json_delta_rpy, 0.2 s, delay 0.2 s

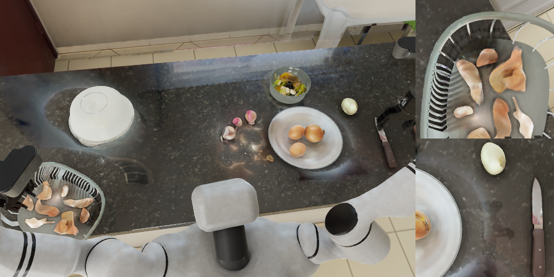R 273 -478 163, 0 -1 -100, -12 -99 1, 61. L 206 466 128, 1 0 -100, -88 47 0, 27. Camera -137 69 883, 52 -7 -85, -13 -99 0

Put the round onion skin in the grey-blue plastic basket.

{"right": {"grip": 1.00}, "left": {"position": {"x": 0.8, "y": 7.7, "z": 5.5}, "rotation": {"roll": 0.0, "pitch": 0.3, "yaw": -0.1}, "grip": 1.00}}
